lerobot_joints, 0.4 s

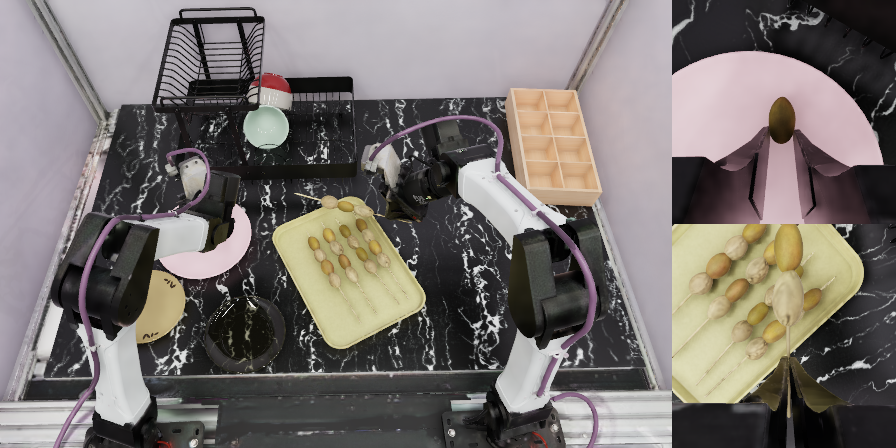R joints 12 104 79 -40 -37 -52, 382 -138 130, 21 66 -72, 96 -29 1, 2. L joints -19 115 62 4 -36 -34, 453 240 25, 69 38 -61, 49 -87 0, 19. Camera -151 -25 956, 53 -1 -85, -4 -100 -1
{"right_j1.pos": 12.0, "right_j2.pos": 104.2, "right_j3.pos": 79.2, "right_j4.pos": -39.7, "right_j5.pos": -36.8, "right_j6.pos": -52.0, "right_grip.pos": 2, "left_j1.pos": -19.2, "left_j2.pos": 115.2, "left_j3.pos": 62.0, "left_j4.pos": 3.5, "left_j5.pos": -35.7, "left_j6.pos": -34.4, "left_grip.pos": 22}

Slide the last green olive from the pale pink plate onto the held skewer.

{"right_j1.pos": 12.0, "right_j2.pos": 104.2, "right_j3.pos": 79.2, "right_j4.pos": -39.8, "right_j5.pos": -36.8, "right_j6.pos": -52.0, "right_grip.pos": 0, "left_j1.pos": -19.3, "left_j2.pos": 112.5, "left_j3.pos": 63.5, "left_j4.pos": -0.9, "left_j5.pos": -34.9, "left_j6.pos": -31.7, "left_grip.pos": 20}
